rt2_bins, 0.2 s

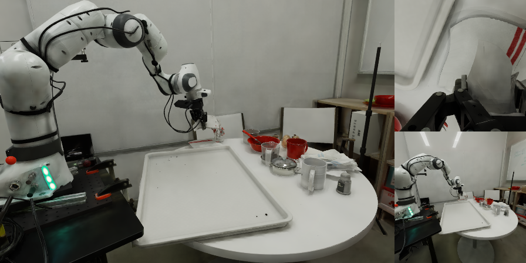R 724 242 121, 16 -1 -99, -3 100 -1, 50. Camera 63 -800 459, 50 82 -28, 84 -53 -5

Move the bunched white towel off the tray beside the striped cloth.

0 114 131 114 127 135 129 223
